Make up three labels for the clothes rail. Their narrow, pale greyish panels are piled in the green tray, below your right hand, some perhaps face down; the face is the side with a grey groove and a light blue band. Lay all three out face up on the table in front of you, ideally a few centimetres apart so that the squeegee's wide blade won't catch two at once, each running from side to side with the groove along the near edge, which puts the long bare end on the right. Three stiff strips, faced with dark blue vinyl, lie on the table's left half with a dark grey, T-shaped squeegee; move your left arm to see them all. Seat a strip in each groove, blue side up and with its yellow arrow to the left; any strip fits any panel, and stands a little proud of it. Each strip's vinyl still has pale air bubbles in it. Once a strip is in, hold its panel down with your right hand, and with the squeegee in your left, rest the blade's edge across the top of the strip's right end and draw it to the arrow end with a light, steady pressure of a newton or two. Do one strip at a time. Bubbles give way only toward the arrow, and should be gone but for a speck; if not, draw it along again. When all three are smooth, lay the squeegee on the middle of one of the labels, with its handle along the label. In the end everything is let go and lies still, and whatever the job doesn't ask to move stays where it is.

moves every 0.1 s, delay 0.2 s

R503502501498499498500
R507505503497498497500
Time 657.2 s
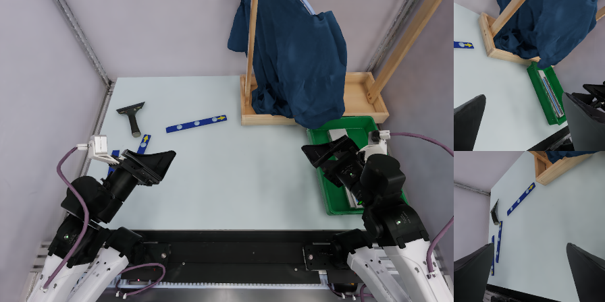C560 R558651339471530591565576496088 L460637331544500590562427470088

R515510506493496492500
R518512507490491488500
R520513507488486485500
R519512507487482483500
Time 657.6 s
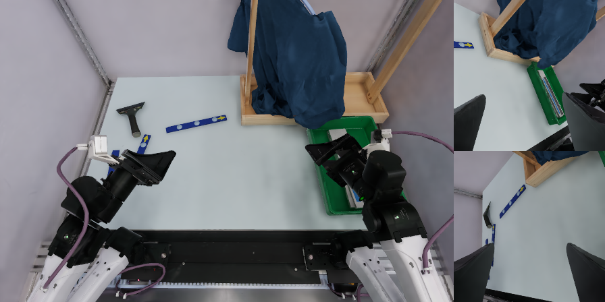C560 R565656342477539589569571486088 L460637331544500590562427470088

R518513506487480482500
R518513505487479482500
R520513505488479482500
R523514505487480482500
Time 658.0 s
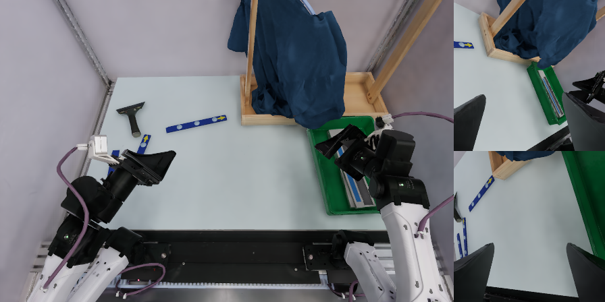C560 R573661346477556580578559481088 L460637331544500590562427470088

R525514505487481481500
R526513506487481481500
R528514507487482481500
R532516507486484480500
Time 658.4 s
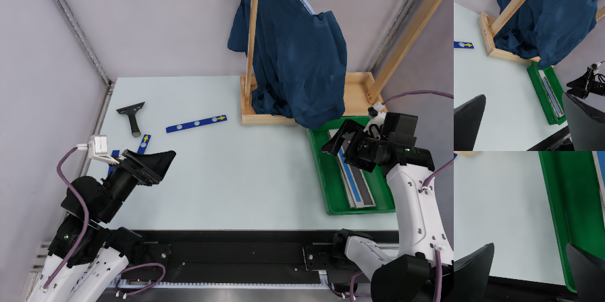C560 R582669350476575562590541485088 L460637331544500590562427470088

R534516507486485479500
R535516507485485479500
R536516507485486479500
R537516508484487479500
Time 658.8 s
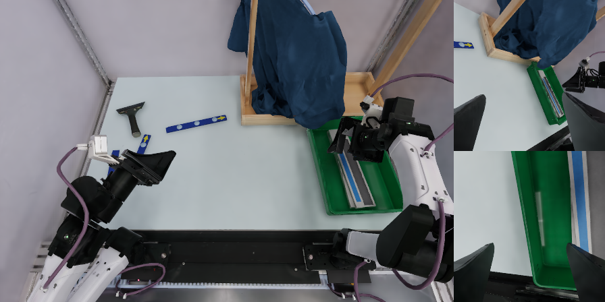C560 R589675353482585549596525492088 L460637331544500590562427470088

R534519506486488482500
R530520505488490484500
R522515502492492489500
R517512503496495492500
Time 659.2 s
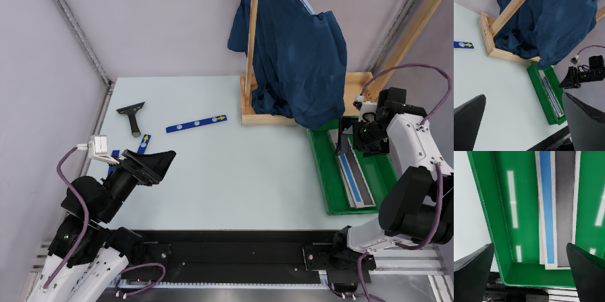C560 R600684357494595531600506501088 L460637331544500590562427470088

R514508506500496495500
R512508507502498497500
R509510506501498498500
R507511504
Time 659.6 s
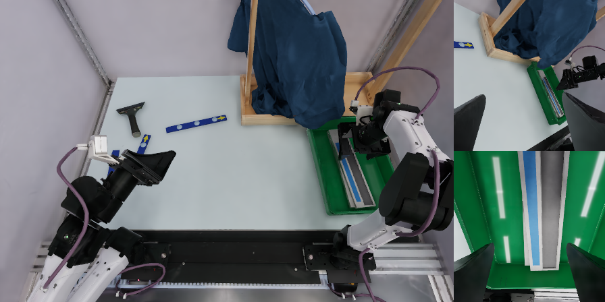C560 R603688357498596527600501505088 L460637331544500590562427470088

R504510502
R504510500
R504510500
R503510499
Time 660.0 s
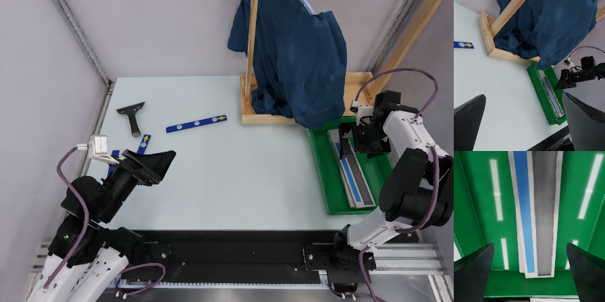C560 R605690359499596528600500505088 L460637331544500590562427470088

R503509499
R502507499
R501504499
R501503498
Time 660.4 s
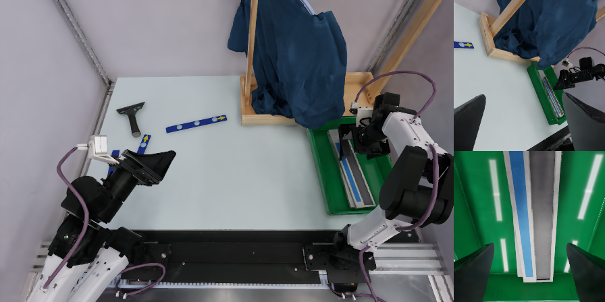C560 R606693360499596528600499505088 L460637331544500590562427470088

R500502497
R500502497
R500502497
R500502497
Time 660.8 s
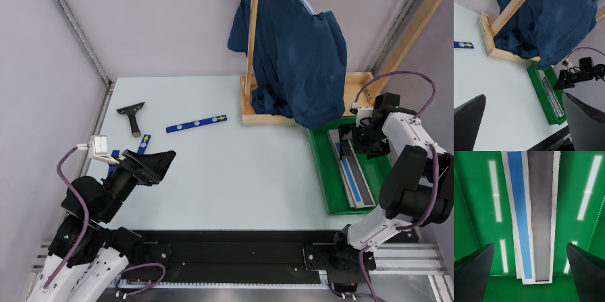C560 R607693360499596528600499505088 L460637331544500590562427470088

R500502497
R499501498
hold
hold
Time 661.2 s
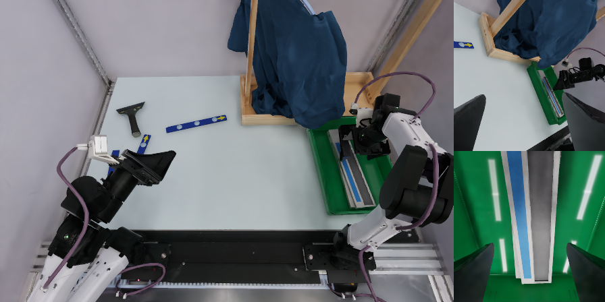C560 R607693359499596528600499506088 L460637331544500590562427470088

hold
R500505500498499500500
R501510500495499500500
R501518501492497500500
R503520502491497499500
R504516504492497499500
R505507506495497498500
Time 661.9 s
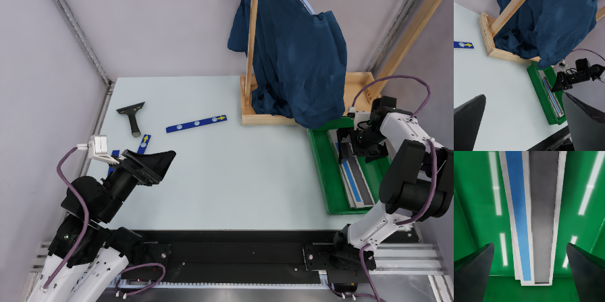C560 R607699358498598521600501507088 L460637331544500590562427470088

R504502508498498498500
R503500507499498498500
R502501506
R501503506499498498500
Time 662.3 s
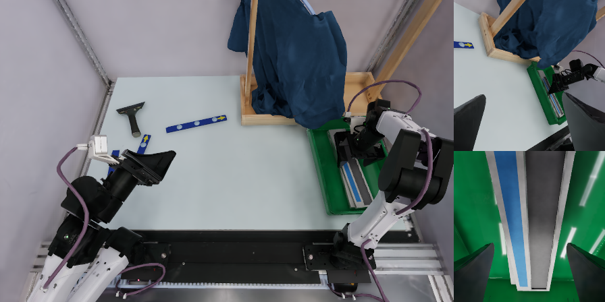C560 R608704358497599514600502509088 L460637331544500590562427470088

R501501507
R501502507
R501501508
R501499509503499498500
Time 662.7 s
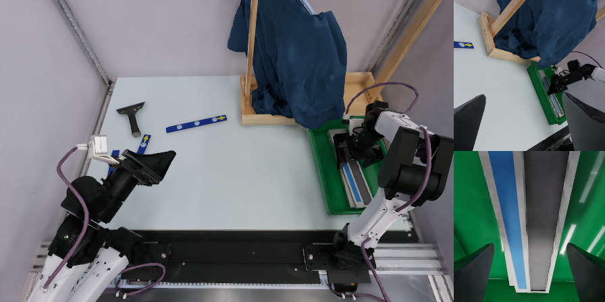C560 R608706358497599511600502510088 L460637331544500590562427470088

R500498508
R500498507
R499498505
R499498505
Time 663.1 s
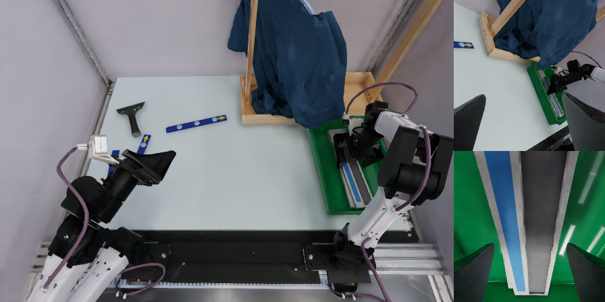C560 R608707359498599512600501510088 L460637331544500590562427470088

R499498505
R499498504
R500498503
R501498503
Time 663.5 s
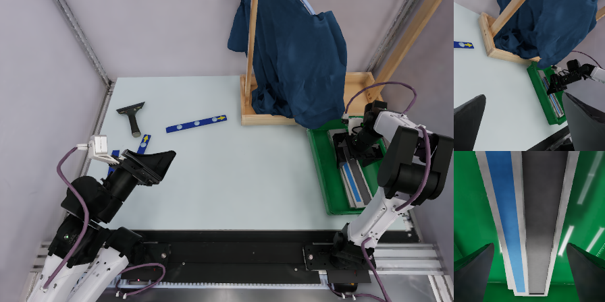C560 R608707359498599513599500510088 L461637331544500590562427470088

R501498502
R501498502
R501499502
hold
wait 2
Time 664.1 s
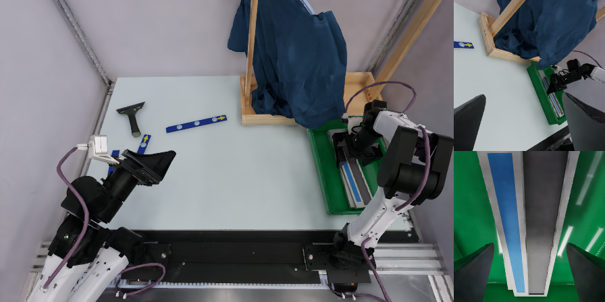C560 R608706360499599513599500511088 L461637331544500590562427470088

hold
R500500500500500500460 L498498500499502502500
R500500500500500500460 L496496500499504504500
R500500500500500500460 L493494500498508510500
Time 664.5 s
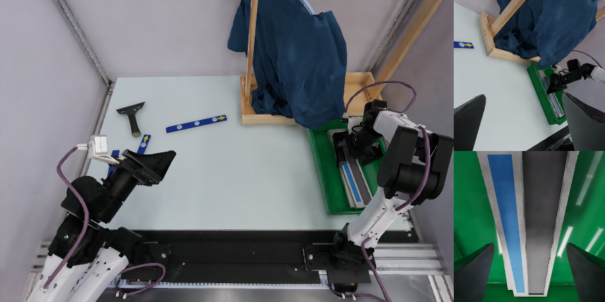C560 R608706360499599513599500511079 L460637332544500590562427470088

R500500500500500500460 L493488496498514515500
R500500500500500500460 L499491491499521519500
R500500500500500500460 L506501488498526522500
R500497500 L513517485497529523500
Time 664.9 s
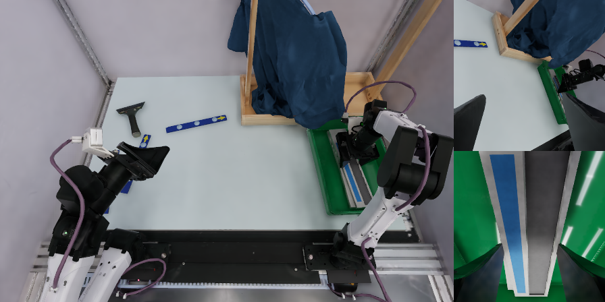C560 R608706360499599513599500511063 L455637335542508591568431475088

R500495500 L514524485496529524500
R500485500 L510525487497527524500
R499476498 L506523490498525524500
R497464493 L504523491499524524500
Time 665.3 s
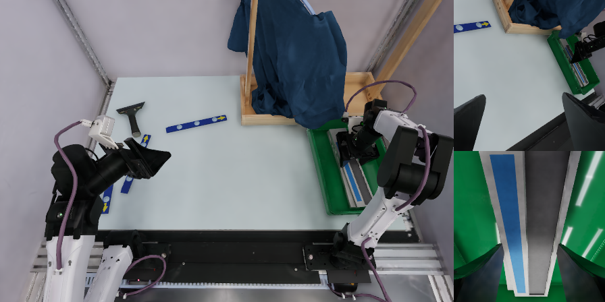C560 R608706360499599514599499511063 L456643335556525579575443465088

R495456488 L502523492500523523500
R489453476499506501490 L502521492500522522500
R485453466499512501490 L502518492501521520500
R482459462499515501490 L503513492501518517500
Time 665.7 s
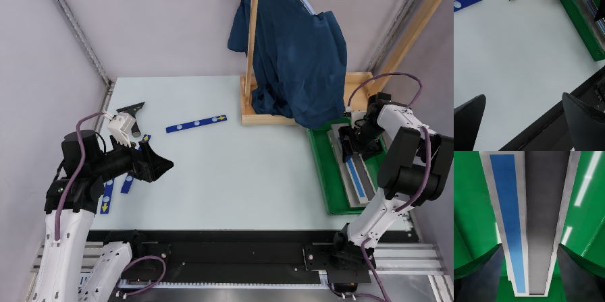C560 R609697361499599515599499511064 L456653335563546563578459453088

R475469459498518501490 L500512494501516517500
R468479456496520501490 L499512496501515517500
R466487457494520502490 L498512498501514516500
R461493465495521502490 L497514497500513516500
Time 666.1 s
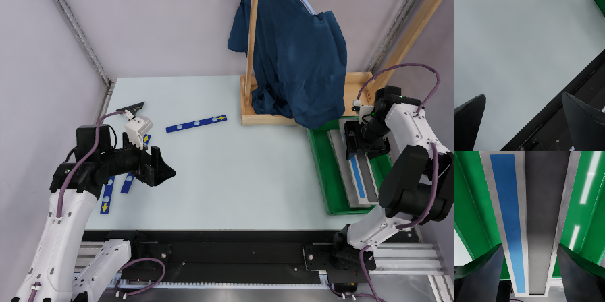C560 R605686355501598518600499499064 L457659334564557551575467442088

R459498473496522501490 L496513497500513516500
R454504476496523501490 L497511498500513516500
R453506479497524501490 L497512499500513516500
R454506482498525500490 L496512499500513516500
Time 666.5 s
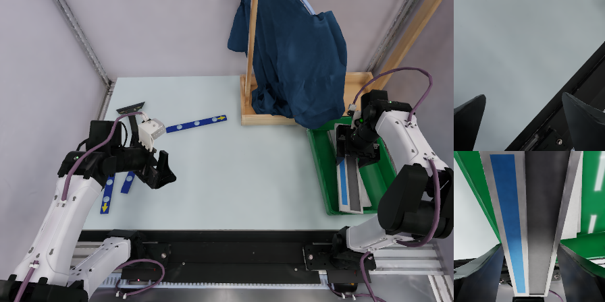C560 R593683348503599515599500485064 L457665334561567541571476434088

R456506484499526499490 L496512499500513516500
R468504487499521499490 L496506499500510512500
R470505487499521499490 L496506499500510512500
R469505488499522499490 L496507499500510513500
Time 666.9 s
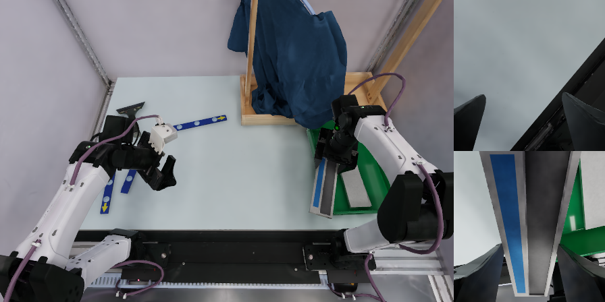C560 R575685344504599513595500468064 L456672334555578531565484426088

R461507486499523499490 L497510500500512514500
R470507487499519499490 L497507499500510511500
R472508487498521498490 L496507500499509512500
R472510488497522498490 L496506500499510512500
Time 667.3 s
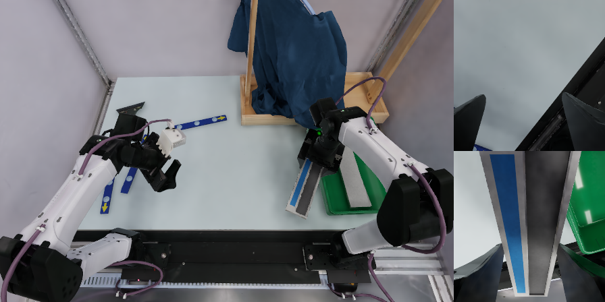C560 R563686343505599514589502455064 L456676334548584524559489420088

R464512488497523497490 L497509500499512514500
R472510489497519497490 L496506499499510511500
R472508493498520497490 L496506499499509511500
R471506496500522498490 L496506500499509512500
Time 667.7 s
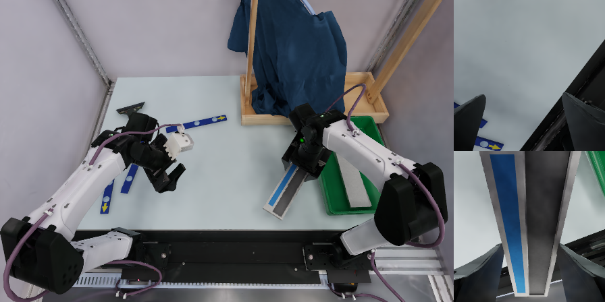C560 R552689340507599511582500442064 L456681334540590518552493415088

R464507495500523498490 L497508500498511513500
R473507494499518498490 L497505500499509510500
R474509495499519497490 L496502500500507508500
R473511496500521497490 L496498499500505507500
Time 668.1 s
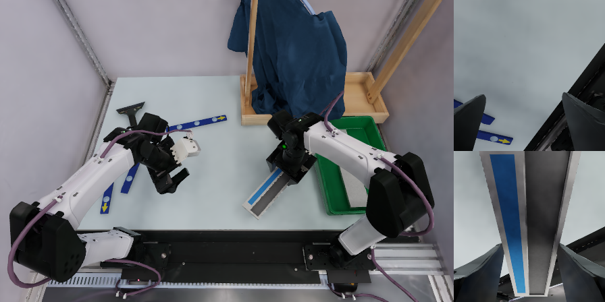C560 R540691339509599509572500431064 L455685335532594512546496411088

R466514495500522497490 L497499499500505506500
R474512494500518497490 L498498499499504505500
R475513496500519498490 L498497499499503503500
R473514498501521498490 L498495498500503502500
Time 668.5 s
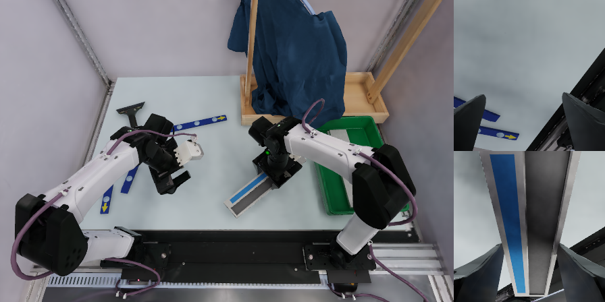C560 R531694338510599508563499423064 L455686335528595511543498410088

R468516498501522498490 L499494498
R477513497501517498490 L499493498
R485515498501514498490 L500493498
R492515499501511499490 L500494498
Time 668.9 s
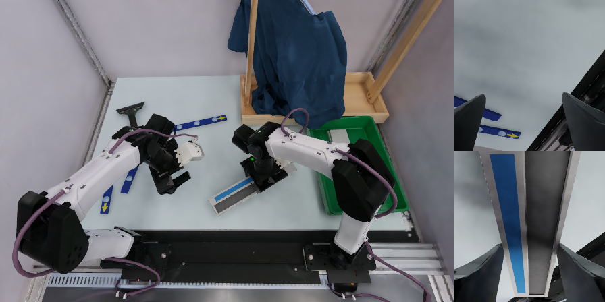C560 R521699337512599506551499414064 L454687335526596511542499409088

R493518499500509499490 L500495498
R494518498500506498490 L499498498
R498516497499505498490 L499498499
R502514496499503498490
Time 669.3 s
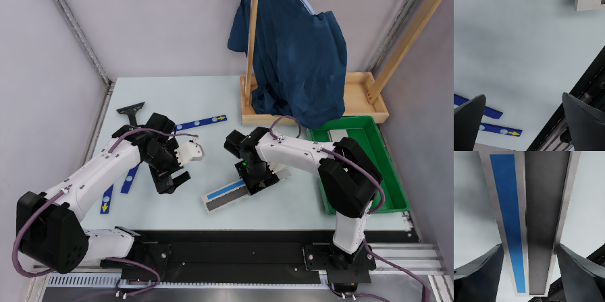C560 R517704337513599506543500410064 L454685335526596510540499408088

R504513496499503498490
R506514494499502498490
R508516492498502497490
R510515491497501496490
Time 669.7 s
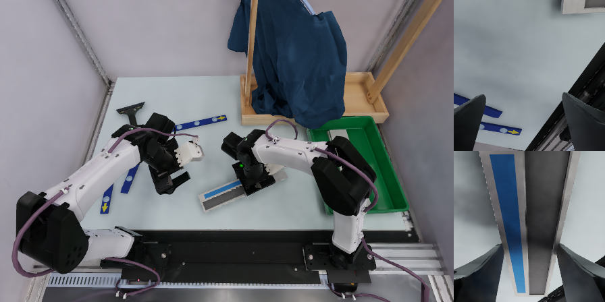C560 R514706338511599507541502409064 L454685334526596510540499408088

R509514491497501496490
R509513491497501496490
R510511491497501496490
R510509490497501496490
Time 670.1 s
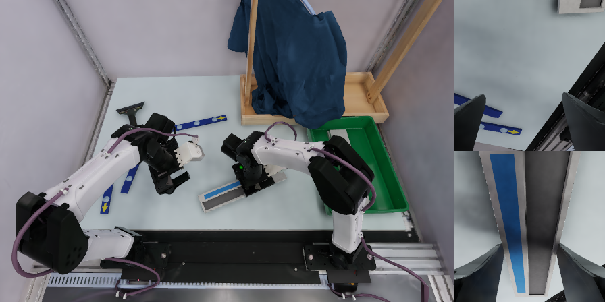C560 R514709338511599507541502409064 L454685334526596510540499408088

R510508490497501496490
R511507490497501496490
R511507490497501496490
R510506491497501496490
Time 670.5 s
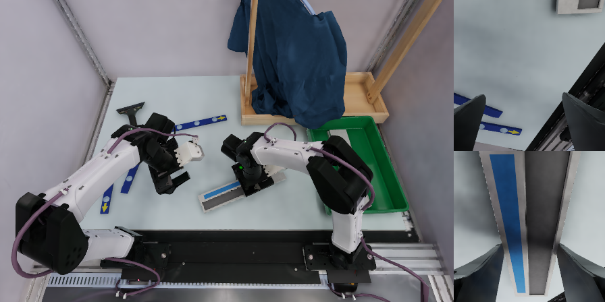C560 R514710338511599507541502409064 L454685334526596510540499408088

R506503494498501498490
R504501496
R504500497
R502499498
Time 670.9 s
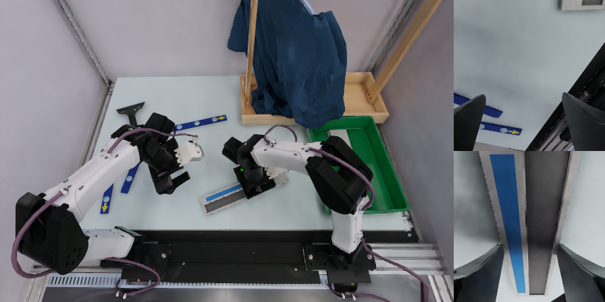C560 R516711337513599506540500408064 L454685334526596510540499408088

R501499499
R501499499
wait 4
R501499500500500499526
R501499500500500499526
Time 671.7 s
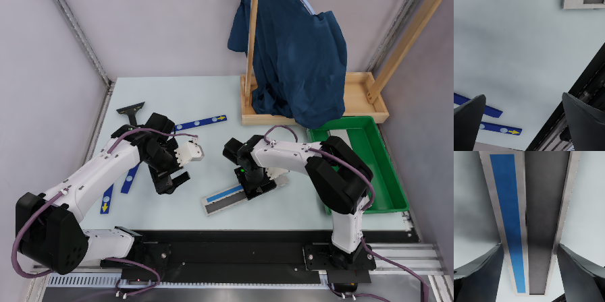C560 R516711336514599505540499408064 L454685334526596510540499408088

R500499500501500500525
R498499503
R497499504
R497499504
